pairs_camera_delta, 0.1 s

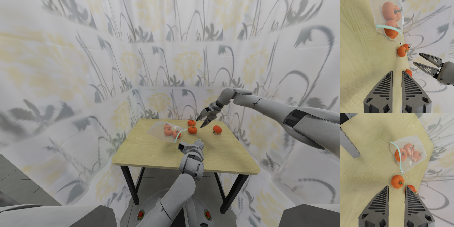R 247 84 807, -32 60 73, -41 -78 47, 58. L 200 212 683, 36 1 93, 27 -96 -9, 31. Base. Camera 593, -1 -89 -46

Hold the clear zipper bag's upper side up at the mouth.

R: position x=+0 y=+0 z=+0 rotation rx=+0.0 ry=+0.1 rz=-0.1 grip=+1 | L: position x=+0 y=+0 z=+0 grip=+1 | base forward=+10 left=+1 turn_left=+0.0
